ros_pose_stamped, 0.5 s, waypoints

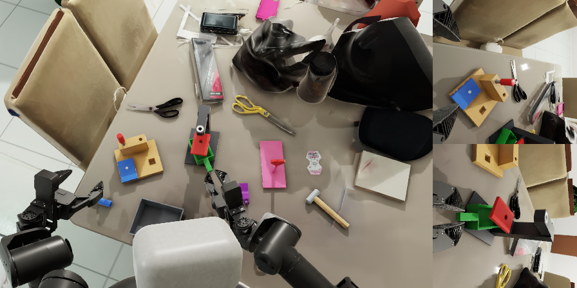R 436 -25 71, 81 38 -45, 43 -90 0, 17. L 379 338 143, 79 -21 -58, -27 -96 -3, 92. Camera 32 -48 1164, 42 2 -91, 7 -100 1
right_pose: {position: {x: 0.4355, y: -0.0246, z: 0.0714}, orientation: {x: -0.831, y: -0.187, z: -0.511, w: 0.117}}
right_gripper: {position: 0.0174}
left_pose: {position: {x: 0.3792, y: 0.3376, z: 0.1432}, orientation: {x: 0.878, y: -0.128, z: 0.457, w: 0.052}}
left_gripper: {position: 0.0924}

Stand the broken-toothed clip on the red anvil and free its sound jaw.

right_pose: {position: {x: 0.5178, y: -0.0779, z: 0.1945}, orientation: {x: -0.719, y: -0.209, z: -0.663, w: 0.026}}
right_gripper: {position: 0.0163}
